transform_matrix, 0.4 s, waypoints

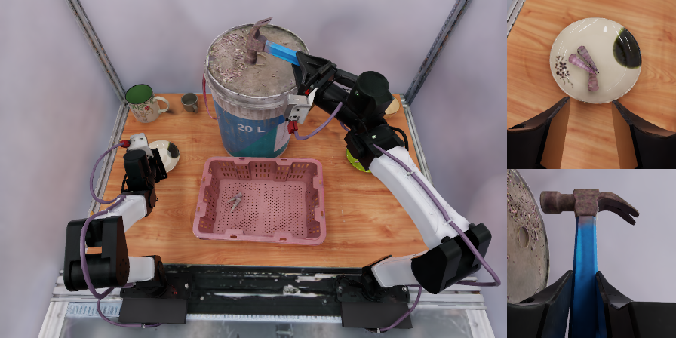R 390 -71 485, 61 78 14, -1 -17 99, 25. L 353 361 96, 85 23 -47, 28 -96 3, 47. Camera -175 5 968, 51 3 -86, 2 -100 -2
right matrix: -0.792 -0.014 0.610 0.390 0.603 -0.165 0.780 -0.071 0.090 0.986 0.140 0.485; gripper: 0.025
left matrix: 0.443 0.281 0.852 0.353 0.157 -0.959 0.235 0.361 0.883 0.029 -0.469 0.096; gripper: 0.047

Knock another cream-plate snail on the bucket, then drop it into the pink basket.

right gripper: 0.000
left matrix: 0.455 0.280 0.845 0.350 0.162 -0.959 0.231 0.361 0.876 0.032 -0.482 0.090; gripper: 0.046
